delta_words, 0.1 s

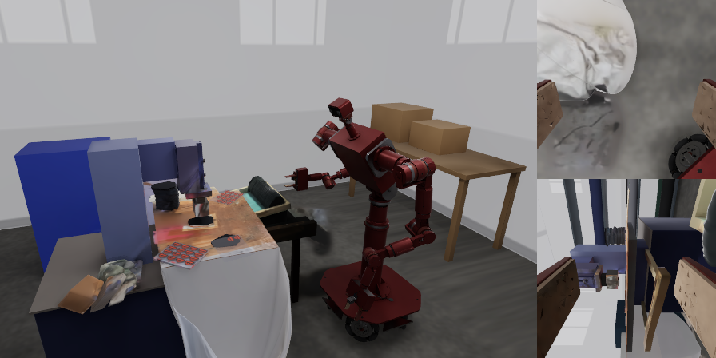R 119 783 2100, -92 0 -39, 0 100 0, 54. L 402 1184 1370, -32 94 -12, -37 -1 93, 74. Base. Head 0 29. Camera 788, 0 34 94, 100 0 0

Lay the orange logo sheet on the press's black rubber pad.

R right 0 close 1 L right 0 tipaway 0 B510502501
